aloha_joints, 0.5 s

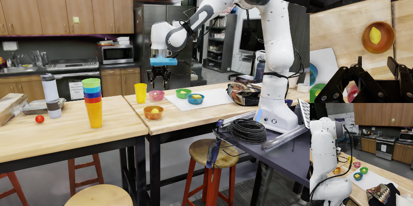R joints 32 15 15 -117 -9 132 75, 419 423 181, 3 0 -100, 40 92 1, 58. Camera -532 1053 510, 79 -50 -35, -54 -84 -1
[0.552, 0.260, 0.257, -2.036, -0.155, 2.306, 1.302, 0.66]

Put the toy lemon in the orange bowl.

[0.519, 0.221, 0.285, -2.082, -0.116, 2.300, 1.255, 0.66]
